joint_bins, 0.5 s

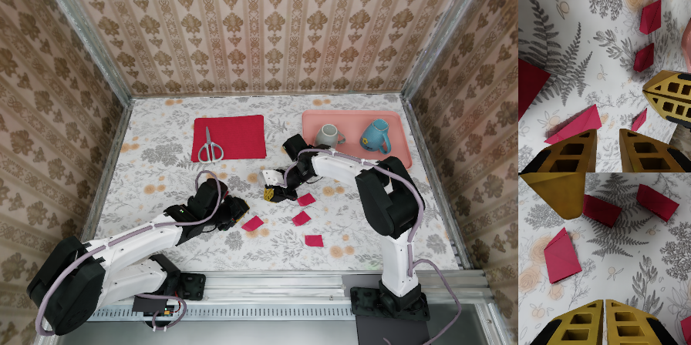R joints 34 122 81 -36 -47 -70, 276 43 45, -31 68 -66, 93 38 -4, 0. L joints -38 64 23 -7 11 -77, 218 113 63, 42 -53 -73, 46 -57 68, 14. Camera -93 20 851, 49 6 -87, 8 -100 -2

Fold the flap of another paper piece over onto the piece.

147 120 114 136 130 132 0 120 78 101 106 121 120 41
